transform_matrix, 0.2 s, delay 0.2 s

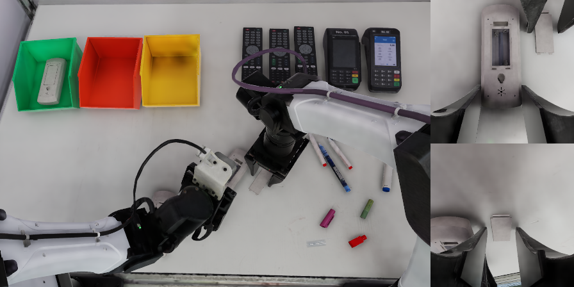R 246 -69 17, 0 -1 -100, -56 -83 1, 36. L 202 34 19, 68 -47 -57, -57 -82 -1, 49. Camera 1 3 703, 42 4 -91, 2 -100 -4
right matrix: 0.830 -0.558 -0.005 0.246 -0.558 -0.829 -0.012 -0.069 0.003 0.013 -1.000 0.017; gripper: 0.036
left matrix: 0.459 -0.574 0.678 0.202 -0.331 -0.819 -0.469 0.034 0.825 -0.010 -0.566 0.019; gripper: 0.049

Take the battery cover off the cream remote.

right matrix: 0.837 -0.544 0.061 0.248 -0.546 -0.836 0.042 -0.070 0.028 -0.068 -0.997 0.056
left matrix: 0.459 -0.574 0.678 0.202 -0.330 -0.819 -0.469 0.034 0.825 -0.009 -0.565 0.019; gripper: 0.030
